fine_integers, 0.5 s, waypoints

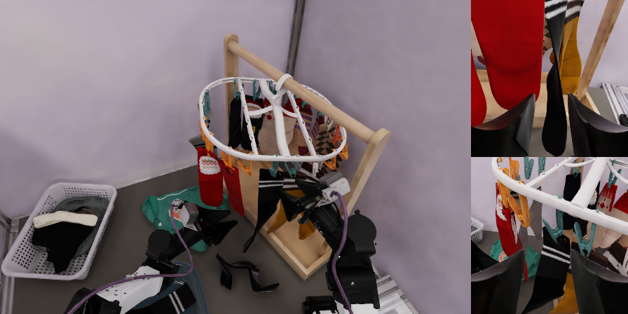R 230 -296 423, 97 17 17, 17 -98 -1, 50. L 302 -159 258, 14 -95 26, -98 -10 16, 36. Camera -121 -16 1013, 62 -24 -74, -38 -93 -1
23006,-29559,42323,-19311,-1621,-22946,4978,30213,-15861,25809,11528,-8396,13046,3620

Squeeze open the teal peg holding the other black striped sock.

23002,-29537,42320,-19309,-1626,-22943,4960,29984,-16531,26759,10938,-8273,13146,3624
